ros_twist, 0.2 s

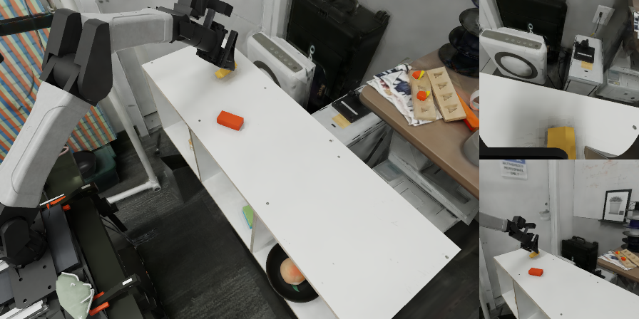R 591 285 336, 76 10 -65, 22 -97 11, 64. Camera 247 -348 897, 30 47 -83, 85 -53 0

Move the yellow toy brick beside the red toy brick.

twist: {linear: {x: 0.010, y: 0.004, z: -0.011}, angular: {x: 0.00, y: 0.00, z: 0.00}}
gripper: {position: 0.064}
